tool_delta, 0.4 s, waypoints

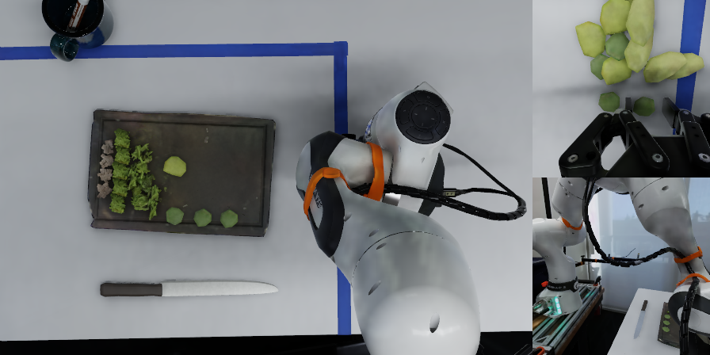R 193 1098 123, 0 100 -1, -100 0 5, 46. Camera 1117, 0 100 7, 100 0 0

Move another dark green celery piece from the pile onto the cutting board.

R493499508500499500501
